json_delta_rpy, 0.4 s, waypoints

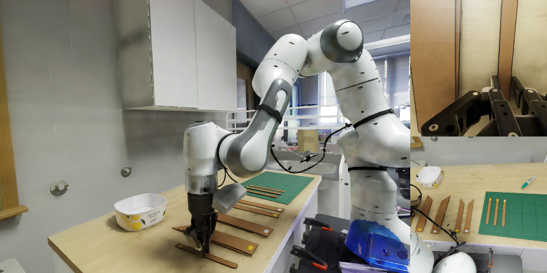R 374 392 14, 0 0 -100, -9 100 0, 16. Camera 49 797 362, 60 -80 -7, -80 -60 -4

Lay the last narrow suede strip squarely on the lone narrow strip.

{"arm": {"position": {"x": 0.8, "y": -5.3, "z": 46.1}, "rotation": {"roll": 0.0, "pitch": 0.1, "yaw": 0.1}, "grip": 0.00}}
